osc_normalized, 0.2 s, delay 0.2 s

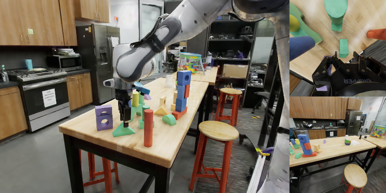R 591 109 59, 1 0 -100, -86 50 0, 67. Camera 88 582 399, 60 -74 -30, -77 -63 1

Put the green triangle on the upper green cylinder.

[-0.002, 0.001, -0.030, 0.000, 0.000, 0.000, -0.42]
